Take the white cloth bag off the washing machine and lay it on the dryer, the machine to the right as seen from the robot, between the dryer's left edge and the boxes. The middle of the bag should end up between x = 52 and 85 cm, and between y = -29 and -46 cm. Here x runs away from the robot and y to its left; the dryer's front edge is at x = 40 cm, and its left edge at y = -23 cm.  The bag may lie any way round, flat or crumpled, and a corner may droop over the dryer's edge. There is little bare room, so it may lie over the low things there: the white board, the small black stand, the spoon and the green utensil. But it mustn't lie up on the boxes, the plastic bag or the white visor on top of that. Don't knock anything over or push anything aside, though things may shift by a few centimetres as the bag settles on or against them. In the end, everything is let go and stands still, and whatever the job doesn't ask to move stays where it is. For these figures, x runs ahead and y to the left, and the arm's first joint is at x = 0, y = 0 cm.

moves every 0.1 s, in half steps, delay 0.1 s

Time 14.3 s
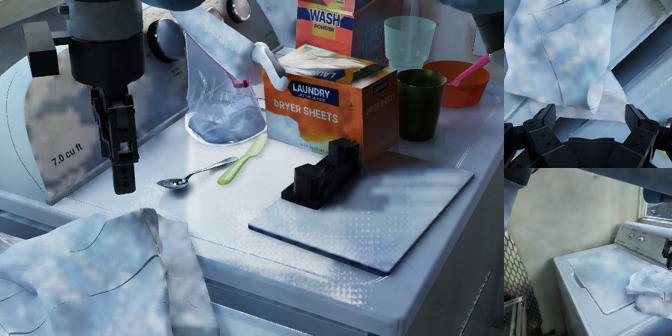C528 R464606441500600500469500595081

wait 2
R502508501
R502514501
R502520501
R501522498
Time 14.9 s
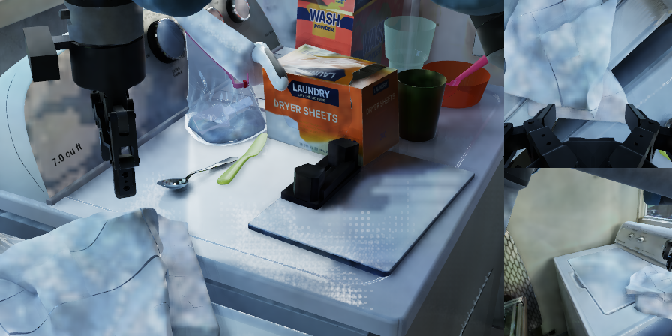C528 R464607441500600500469500595081

R501524498
R503524497
R501524498
R503524497
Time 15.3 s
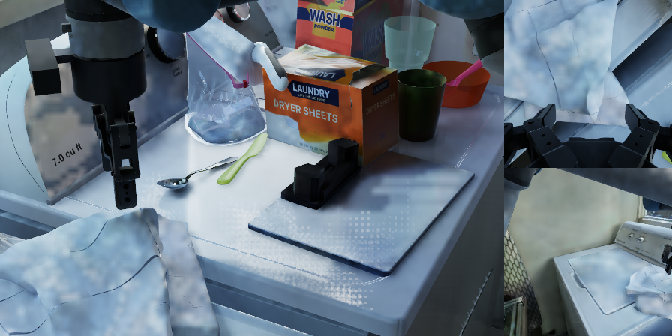C528 R464611441500600500469500595081

R501524498
R504524498500502497500
R503526500
R501526498
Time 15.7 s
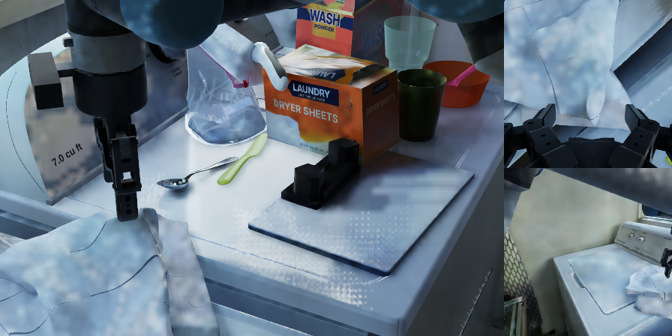C528 R464615441500600500469500595081

R500524497
R501524496
R503524497
R503526497
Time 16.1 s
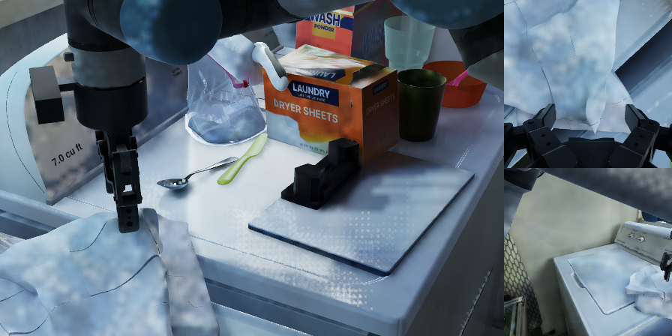C528 R465618442501600500470500595081

R501524498
R500524497
R500516497
R503516497
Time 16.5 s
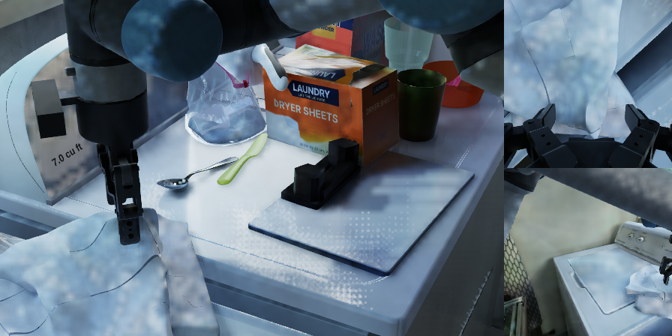C528 R465622442501600500470500595081

R503516497
R503518497
R501516498
R501514498
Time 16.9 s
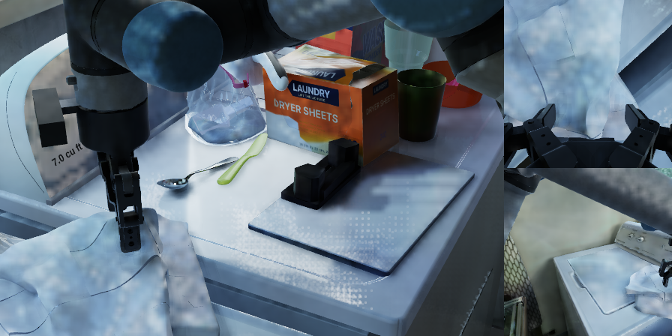C528 R465625441501600500470500595081

R501514498
R503512497
R503510497500498500460
R503506497500498500460
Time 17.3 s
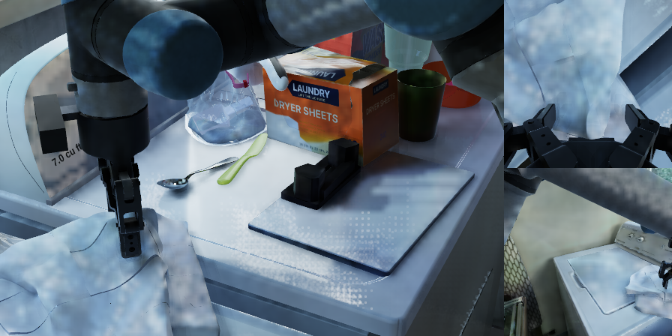C528 R465626441501600500470500595081

R501504498500500500460
R501502498498500499460
R501502498498500499469
R501502498500500500478
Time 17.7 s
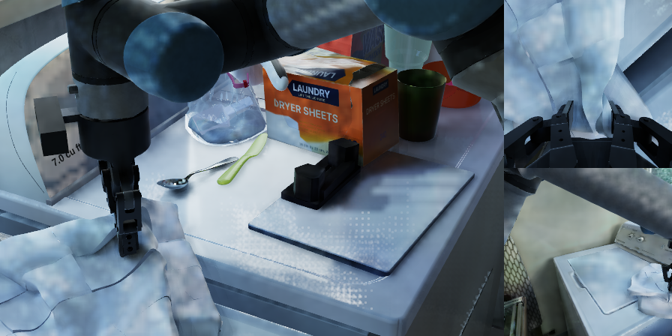C528 R465627441501600500469500595035

R501504498500500500487
R503506497500500500487
R503506497498500499487
R503506497498500499489
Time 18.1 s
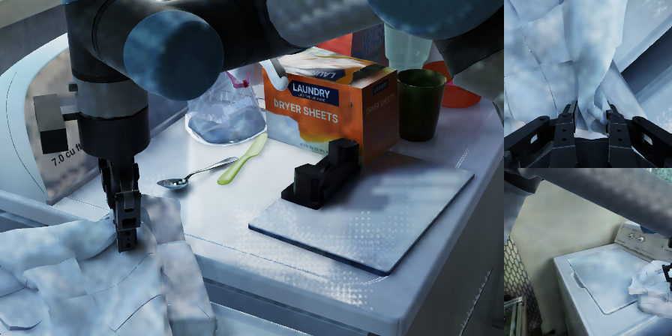C528 R464626442500600501469499595029

R503506497498500499489
R503506497498500499489
R501506498
R503506497
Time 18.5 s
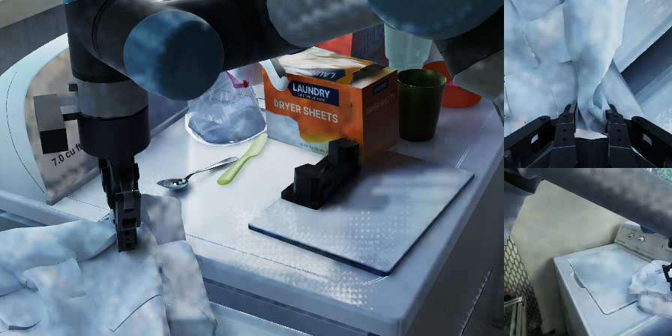C528 R465626442500600501470499595028

R503506497
R503506497
R503500497
R503494497
R503484497
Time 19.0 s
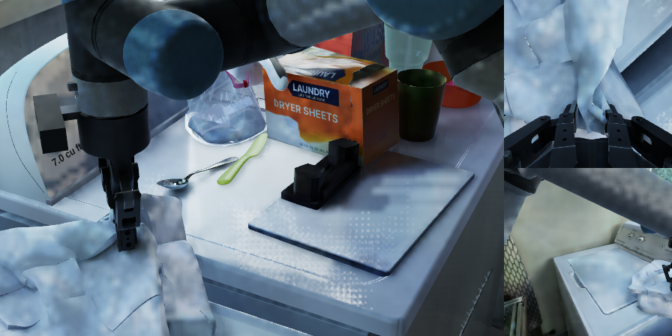C528 R465626442500600501470500595027

R501476498
R500480500
R499486502
R499492502
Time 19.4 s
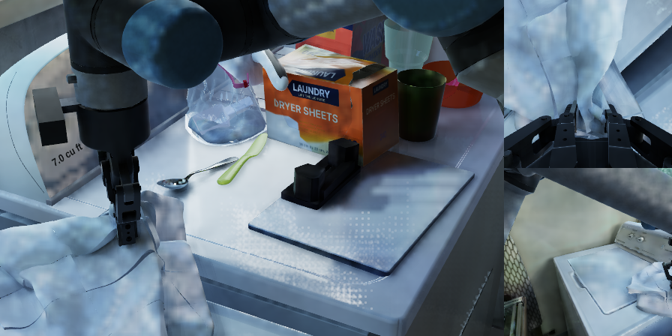C528 R465624441501600500470501595026

R499492502
R499492502
R499492502
R499494502
R500496500
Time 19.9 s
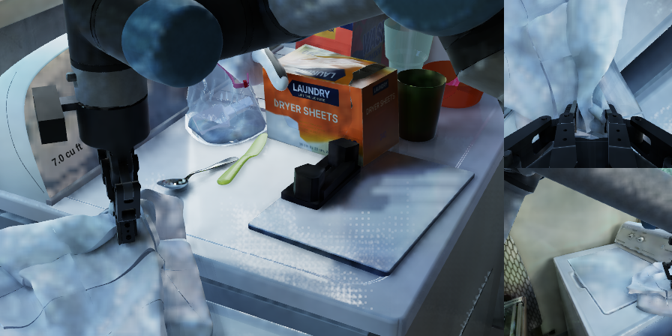C528 R465624441501600500470501595026

hold
hold
hold
hold
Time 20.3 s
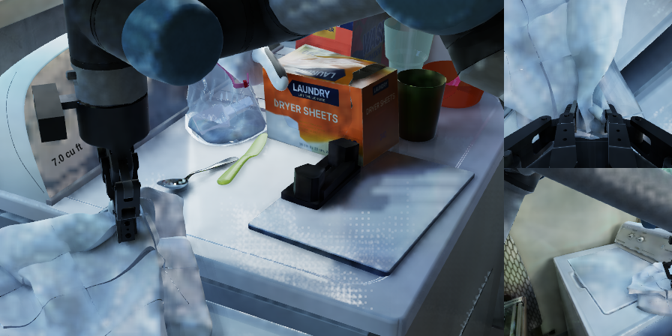C528 R465623441501600500470500595026

hold
R500488500
R500476500
R500474500
R500474500
R500472500
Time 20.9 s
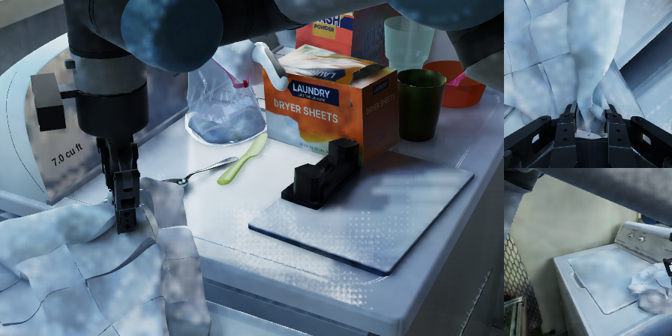C528 R465620441501600500470500595026

R499472502
R499472502500498503490
R499470502
R500472500
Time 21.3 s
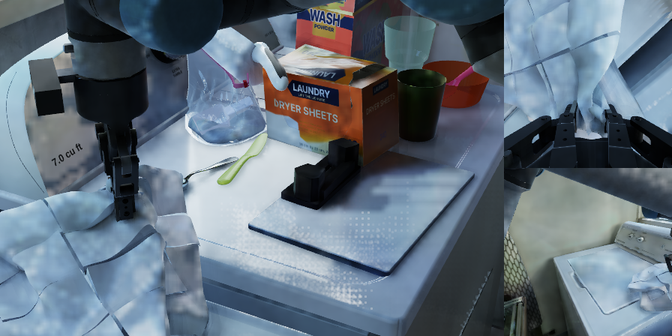C528 R465615441500600500469500595026

R500472500
R500472500
R499472502
R499472502
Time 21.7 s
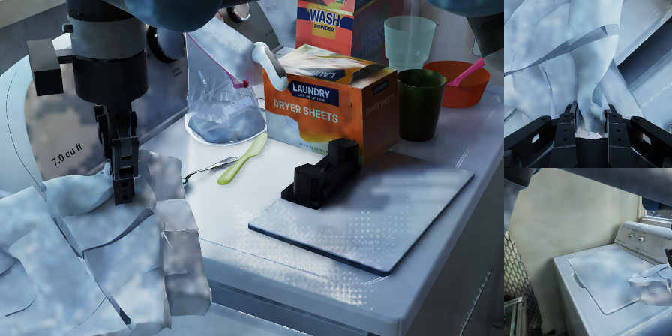C528 R465610441500600500469500595026

R499470502
R500472500
R500472500
R500470500
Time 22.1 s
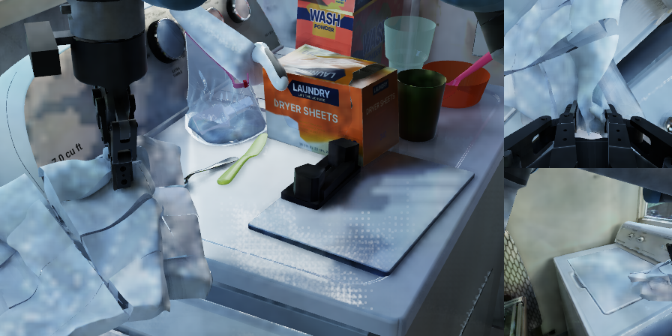C528 R465606441500600500469500595026

R499472502
R499484502
R499496502
hold
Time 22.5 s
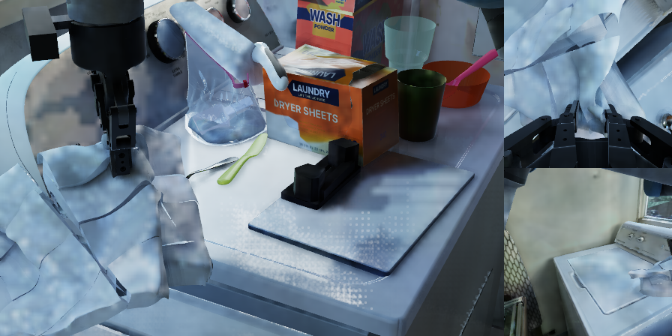C528 R465602441500600500469500595026

hold
hold
hold
hold
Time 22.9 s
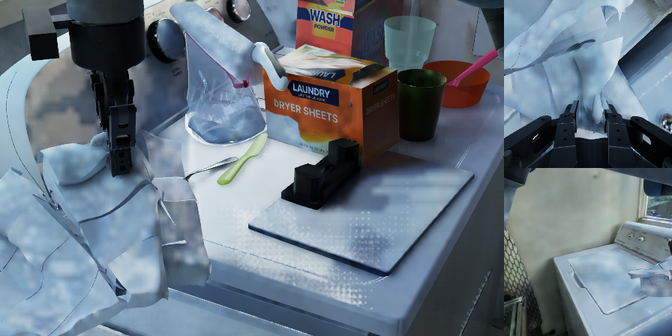C528 R465602441500600500469500595026

R502488501500498500490
R502476501500494500490
R502470501500494500490
R502470501500492500490
R503470503500494500490
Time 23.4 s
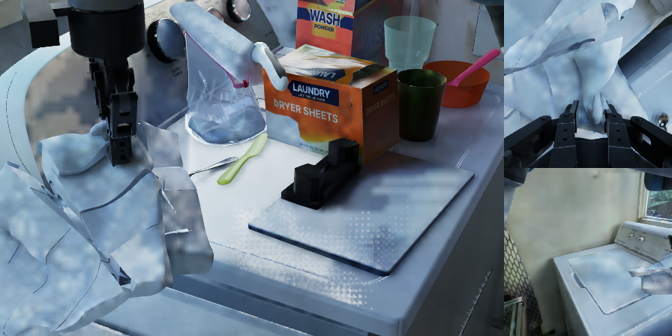C528 R465598441500600500466500594026

R503470503500494500490
R503470503500494500490
R503468503500492500490
R503470503500492500490
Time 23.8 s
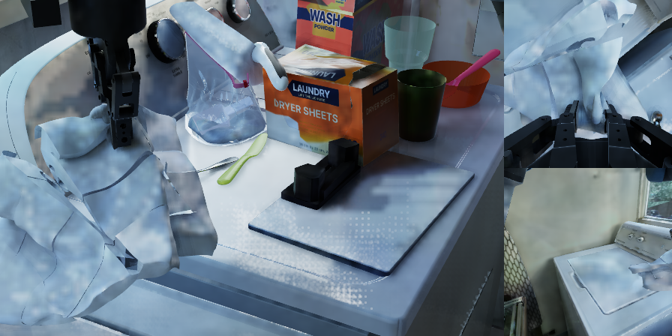C528 R465593442500600500462500593026

R502470501500494500490
R502470501500494500490
R503470503502494501490
R506472502500492500490
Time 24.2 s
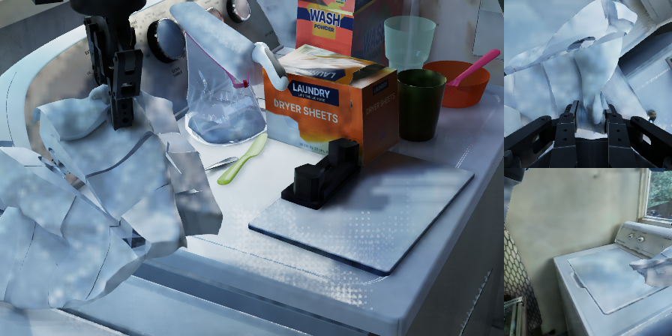C528 R466588442500600500458500591026

R507470504500492500490
R507472504500492500490
R507476504500488500490
R509480505500484500490
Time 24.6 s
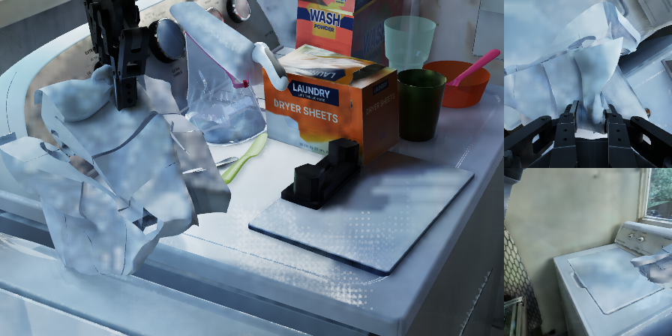C528 R467583442500600500454500589026

R510480506500476500490
R514480509500472500490
R515478510500466500490
R518478513500464500490
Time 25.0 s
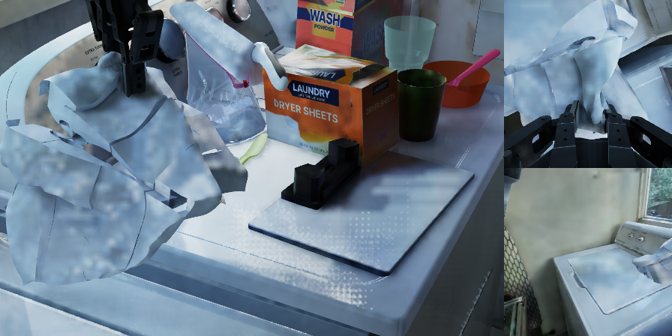C528 R469579444500600500441500581026

R522480514500462500490
R524482515500464500490
R527484515500466500490
R526486516502466501490
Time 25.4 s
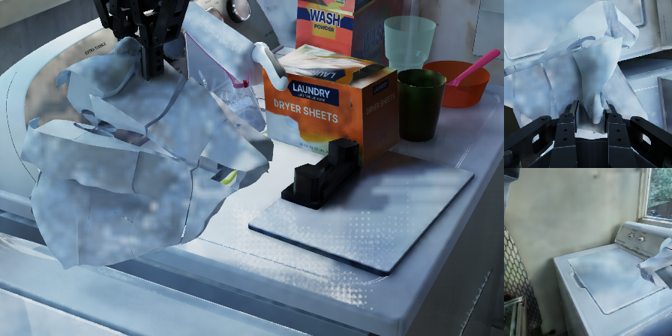C528 R472576446500600500426500567026

R519490511500476500490
R519494511500476500490
R524494512500476500490
R522496514500476500490
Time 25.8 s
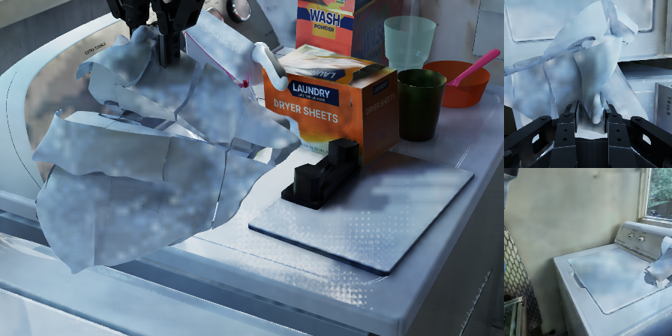C528 R476574448500600500414500552026

R522498514500476500490
R524500512500474500490
R522502511500476500490
R519502511498474499490
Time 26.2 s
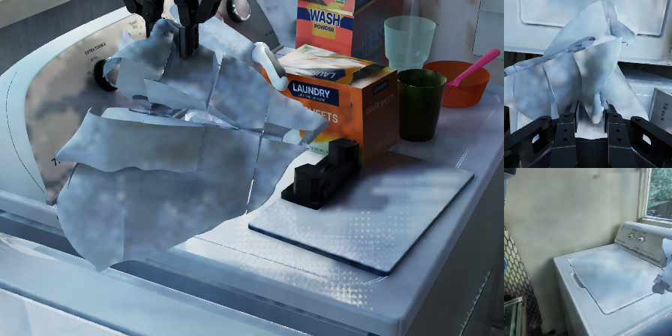C528 R480573451499600500407499537026

R521504512498468499490
R526504516500458500490
R527506515500458500490
R527506515500460500490
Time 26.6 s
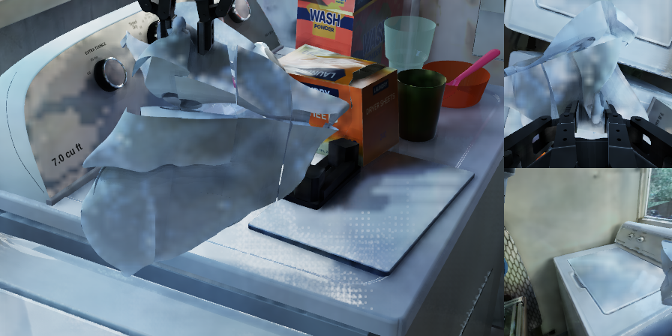C528 R484573453499600500401499517026

R528506516498462499490
R524506512500472500490
R524506512500474500490
R525508513500474500490
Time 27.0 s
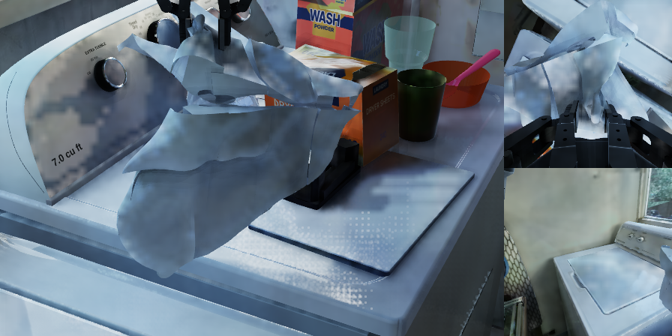C528 R488573456499600500400499495026

R527508515498472499490
R527508515500472500490
R527508515500472500490
R527508515500472500490
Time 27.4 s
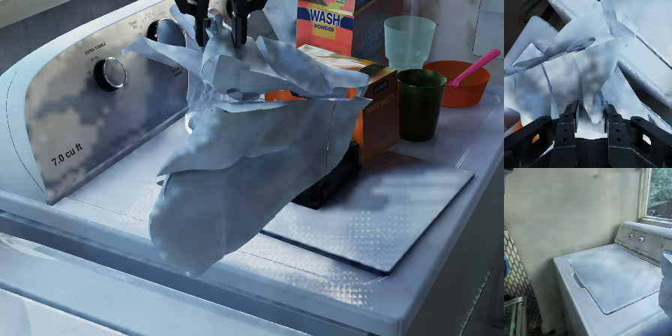C528 R492574458499600500402499481026

R527506515498472499490
R528508513498470499490
R528508513501472498490
R525508513501474498490
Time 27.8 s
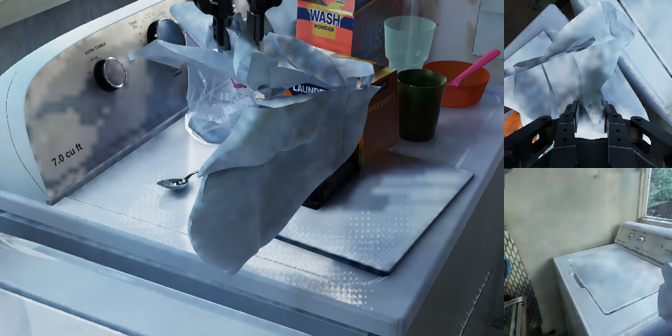C528 R498574461499600500408499461026

R524506512500476500490
R524506512498476499490
R518506510498482499490
R516506509498484499490
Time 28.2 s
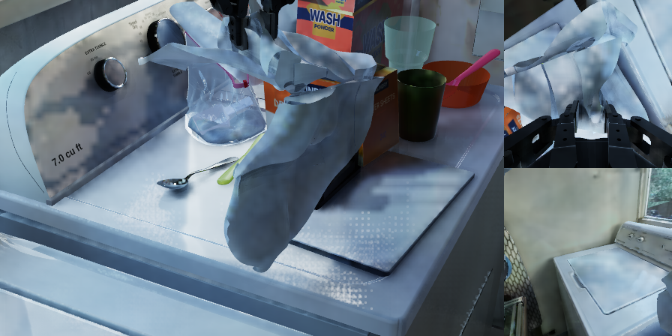C528 R502575463499600500415500447026

R516508509500484500490
R518508510500482500490
R516508509500484500490
R513506506498486499490
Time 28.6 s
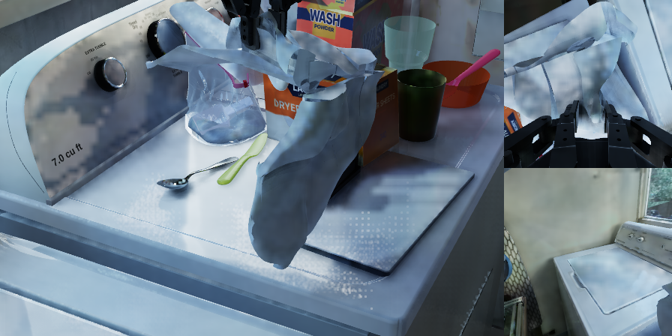C528 R504575465499600500421500439026

R510506506498490499490
R509506505498490499490
R510506506500492500490
R509508505500490500490
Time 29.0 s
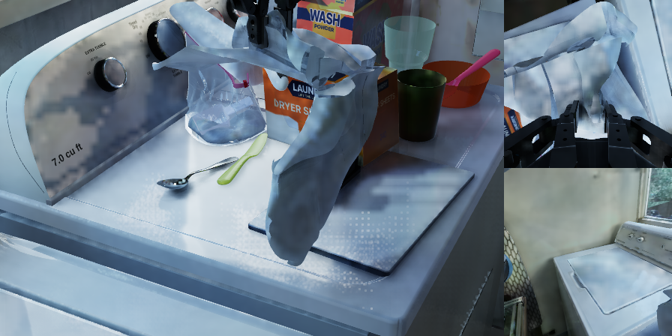C528 R506575466500600500425500433026

R509508505500492500490
R507506504498492499490
R507508504498494499490
R506508502498494499490
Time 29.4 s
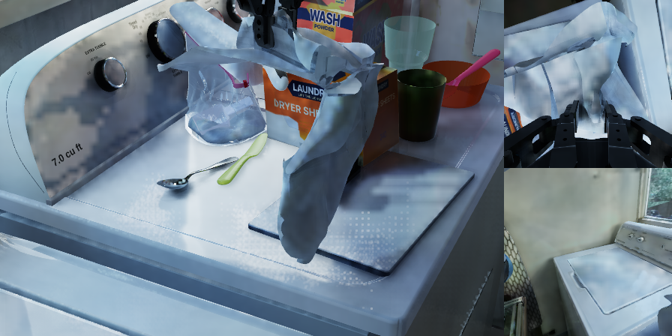C528 R508575467500600500429500430026

R507508504500494500490
R506508502
R506508502500496500490
R504506501
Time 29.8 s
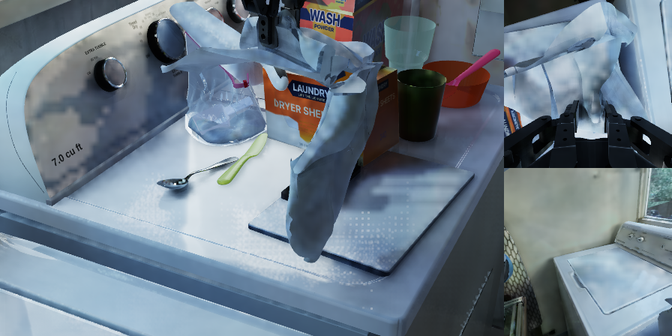C528 R508575467499600500431500427026

R506506502498494499490
R506506502
R506506502498494499490
R506506502500496500490
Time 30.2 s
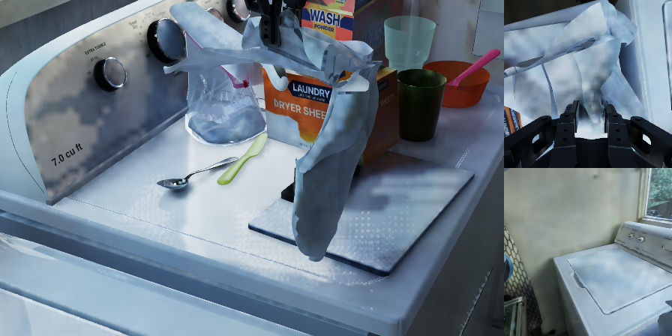C528 R509575468500600500433500426026

R506508502500494500490
R506508502500494500490
R504506501
R503506500
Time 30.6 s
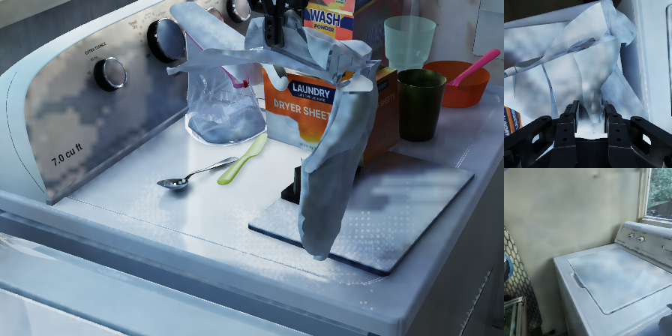C528 R510576468499600501436500423026

R503504500
R501504498
R500504500
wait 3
R499514502
R496524502
R493534502
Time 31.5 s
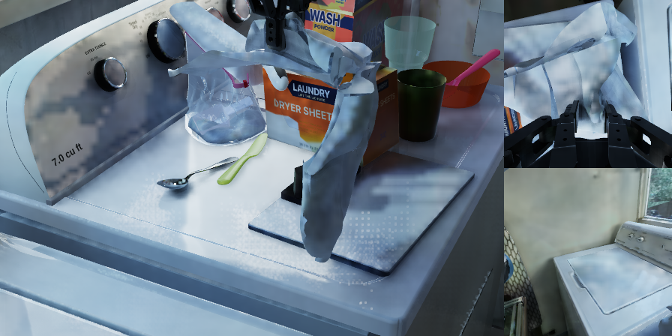C528 R510577468500600500436500423026

R492534501
R487534503498500499490
R485532503
R479530503
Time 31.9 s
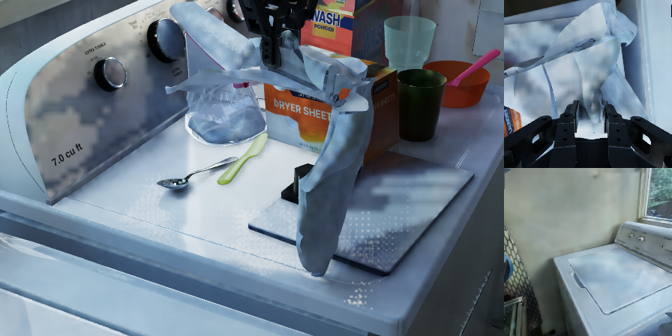C528 R509582469500600500436500423026

R476526503
R473522504
R471518504
R468512507
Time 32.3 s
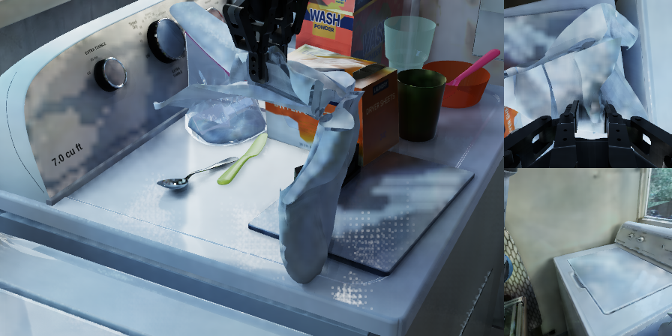C528 R505587469500600500436500423026

R466510506
R465508507
R466510506
R468510507
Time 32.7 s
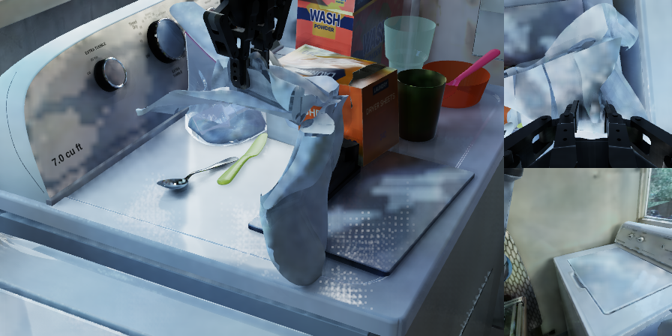C528 R499589470500600500436500423026

R468512507
R466512506
R466512506
R468512504
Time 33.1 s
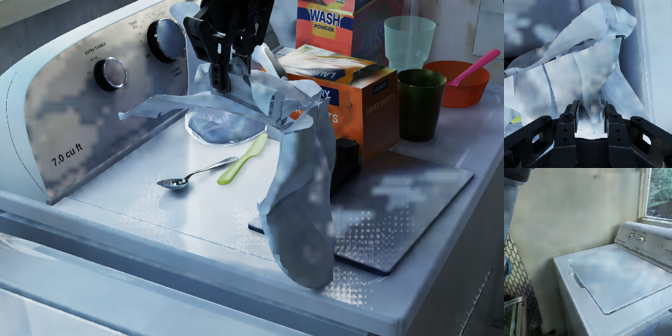C528 R494591471500600500436500423026

R469514506
R469514506
R469514506
R468514507
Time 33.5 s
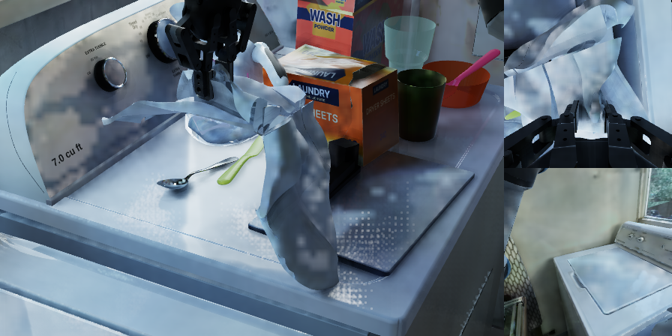C528 R489593472500600500436500423026

R469516508
R471518507
R472520508
R472520508
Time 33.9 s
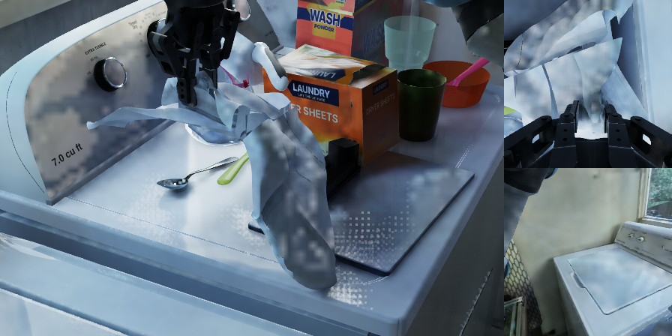C528 R484596473500600500436500423026

R474520509
R475520508
R474522509
R475524511
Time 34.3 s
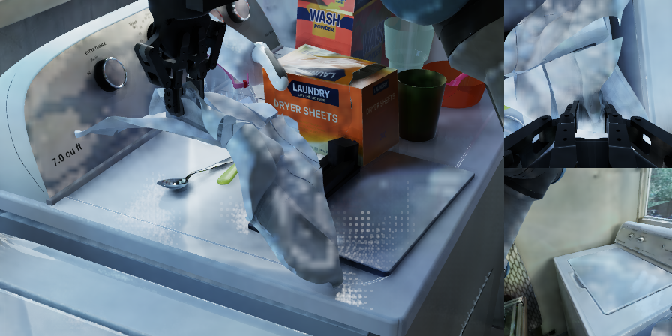C528 R480600475500600499436500423026

R475524511
R478526510
R478526510
R481526510
